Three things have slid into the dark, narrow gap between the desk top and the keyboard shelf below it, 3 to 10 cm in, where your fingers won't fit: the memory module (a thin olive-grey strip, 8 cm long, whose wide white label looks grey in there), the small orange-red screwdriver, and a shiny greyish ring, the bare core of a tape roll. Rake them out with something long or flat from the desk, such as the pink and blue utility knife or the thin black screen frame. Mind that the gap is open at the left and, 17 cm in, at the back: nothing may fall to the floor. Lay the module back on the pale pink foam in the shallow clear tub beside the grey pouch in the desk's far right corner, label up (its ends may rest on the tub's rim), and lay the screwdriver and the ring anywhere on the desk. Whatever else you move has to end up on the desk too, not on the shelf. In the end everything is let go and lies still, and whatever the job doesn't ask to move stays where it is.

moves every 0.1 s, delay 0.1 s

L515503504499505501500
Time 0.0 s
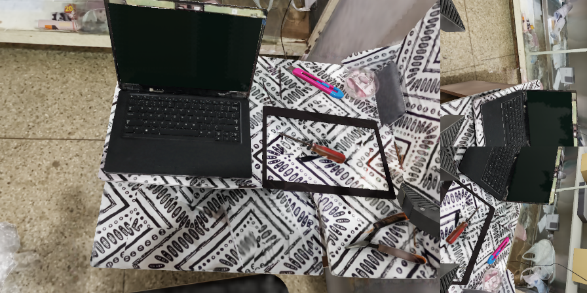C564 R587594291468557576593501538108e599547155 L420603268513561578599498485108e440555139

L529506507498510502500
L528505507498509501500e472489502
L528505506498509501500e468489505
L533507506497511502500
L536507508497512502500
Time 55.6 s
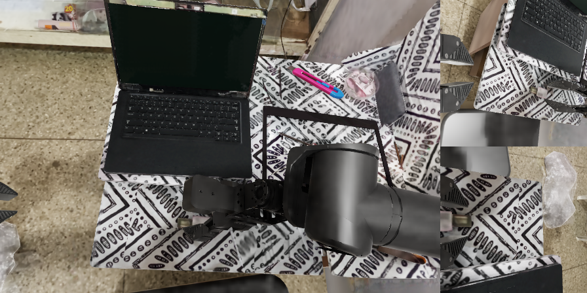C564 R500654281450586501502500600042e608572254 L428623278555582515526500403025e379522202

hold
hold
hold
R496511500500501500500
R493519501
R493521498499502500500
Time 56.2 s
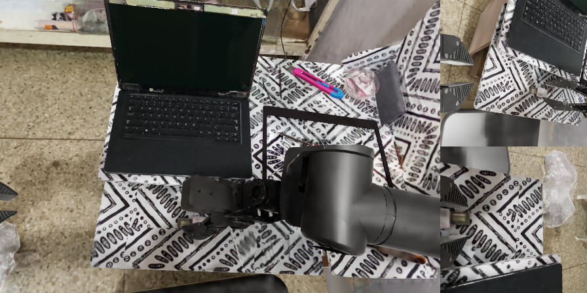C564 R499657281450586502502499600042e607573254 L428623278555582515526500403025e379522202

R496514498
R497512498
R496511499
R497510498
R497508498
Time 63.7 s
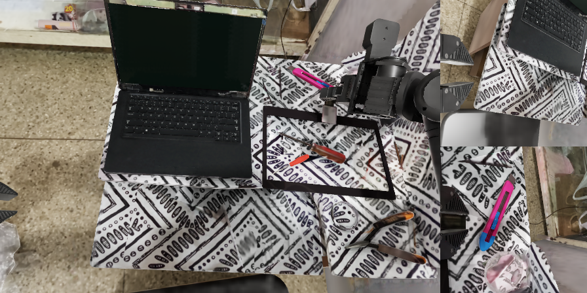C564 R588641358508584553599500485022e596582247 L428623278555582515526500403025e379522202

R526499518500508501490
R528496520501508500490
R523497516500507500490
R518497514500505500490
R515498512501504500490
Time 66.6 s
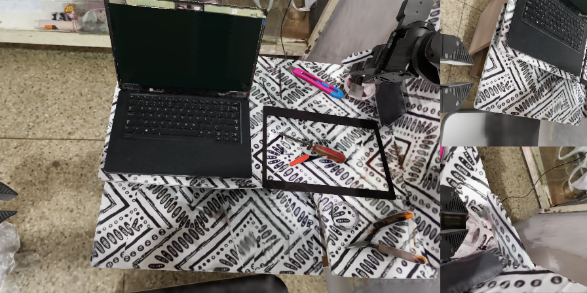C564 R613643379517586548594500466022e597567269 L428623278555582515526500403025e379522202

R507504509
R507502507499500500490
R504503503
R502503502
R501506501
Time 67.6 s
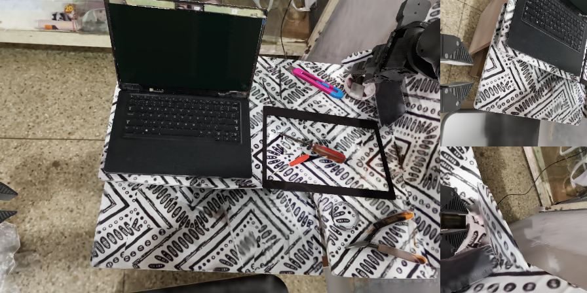C564 R616647382517586547594500466022e594560276 L428623278555582515526500403025e379522202

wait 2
R500500500500500500517
R500500500500500500517
R500500500500500500514
R500500500500500500506
hold
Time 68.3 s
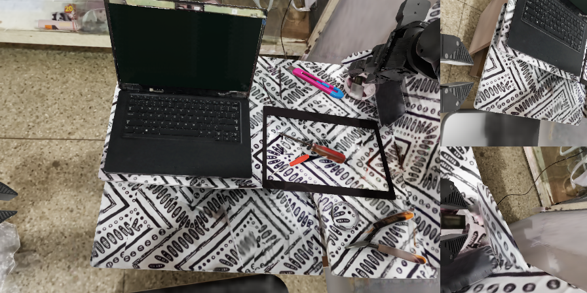C564 R616647383517586547594500466037e595560275 L428623278555582515526500403025e379522202

hold
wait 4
R494483496
R489467492
R486469487503500500500
R483479480505500499500
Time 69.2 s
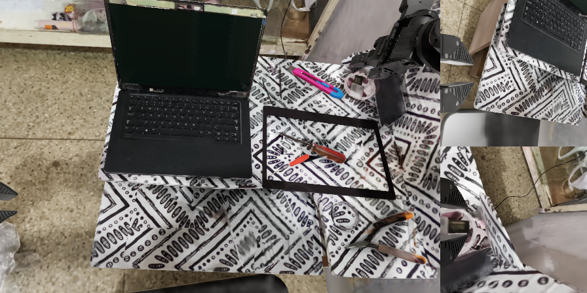C564 R613639381518586548594500466038e596564271 L428623278555582515526500403025e379522202

R478487474505500498500
R485493482503500499500
R485495481503500500500
R483490477504500498500
R479493476503499499500
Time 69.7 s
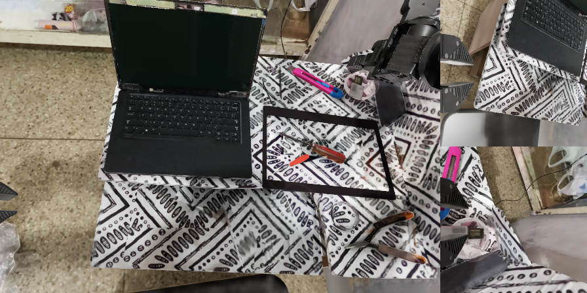C564 R604631371520581554594500465038e595576257 L428623278555582515526500403025e379522202

R484495480503500499500
R489495484
R489497486502500499500
R492496490
R494498491501500500500
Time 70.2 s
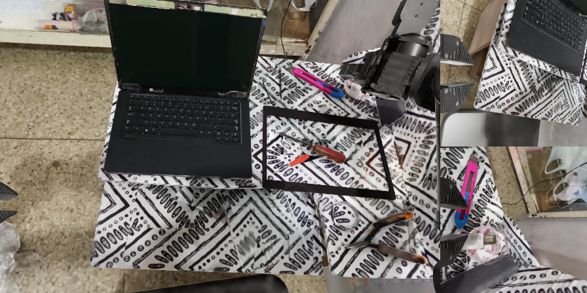C564 R597628363522578558594500465038e592583247 L428623278555582515526500403025e379522202

R495498493
R496499493501500499500
R497499494e507501492
R497500494e508500493
R499499495
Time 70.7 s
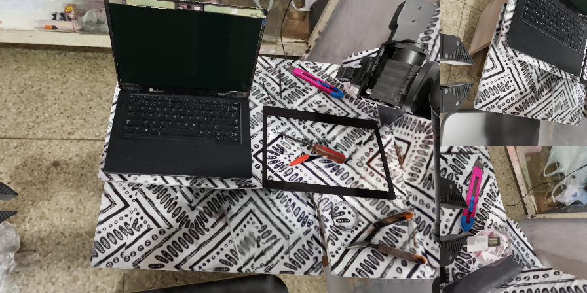C564 R594626360522577560594500465038e592585244 L428623278555582515526500403025e379522202

R497499495501500500500
R497500496
R499501497
hold
hold
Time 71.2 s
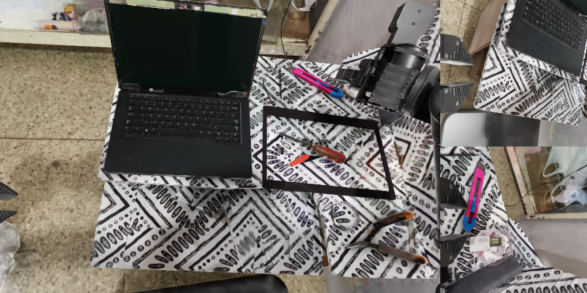C564 R593626359522577560594500465038e593585242 L428623278555582515526500403025e379522202

hold
hold
hold
hold
hold
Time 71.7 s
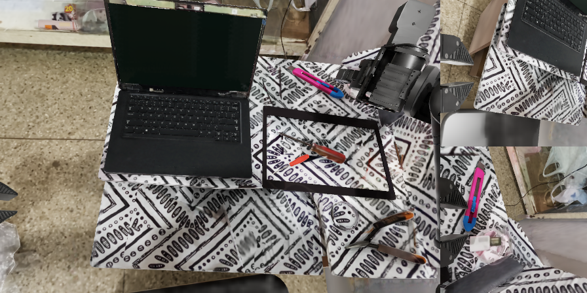C564 R593626358522577560594500465038e593585242 L428623278555582515526500403025e379522202

hold
hold
hold
hold
hold
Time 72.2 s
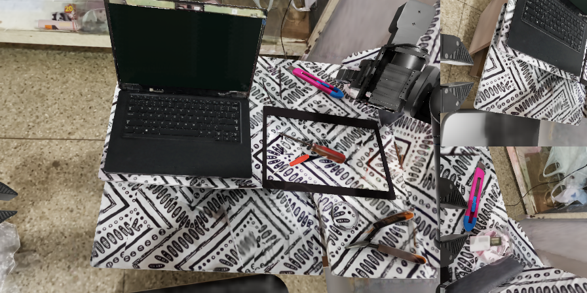C564 R593626358522577560594500465038e593585242 L428623278555582515526500403025e379522202

done
